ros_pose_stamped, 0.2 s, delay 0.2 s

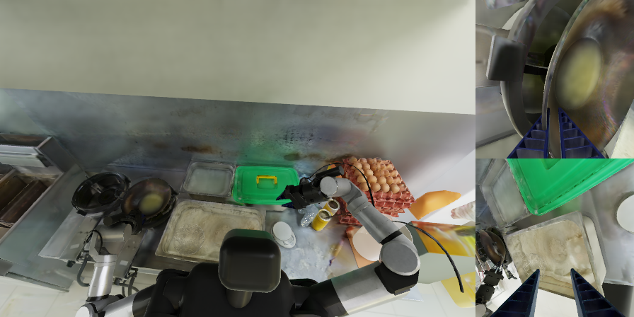R 398 -179 339, 26 56 -79, -36 -70 -62, 40. L 363 532 160, 61 11 -79, 78 12 62, 13. Camera -79 -3 1144, 68 4 -73, 6 -100 0
right_pose: {position: {x: 0.3977, y: -0.1791, z: 0.3395}, orientation: {x: -0.919, y: 0.220, z: -0.065, w: 0.321}}
right_gripper: {position: 0.0399}
left_pose: {position: {x: 0.3631, y: 0.5324, z: 0.1601}, orientation: {x: 0.613, y: 0.720, z: 0.253, w: 0.205}}
left_gripper: {position: 0.0131}

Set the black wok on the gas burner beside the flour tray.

right_pose: {position: {x: 0.3977, y: -0.1792, z: 0.3394}, orientation: {x: -0.919, y: 0.220, z: -0.066, w: 0.320}}
right_gripper: {position: 0.0396}
left_pose: {position: {x: 0.3616, y: 0.5315, z: 0.1589}, orientation: {x: 0.613, y: 0.720, z: 0.253, w: 0.205}}
left_gripper: {position: 0.0344}
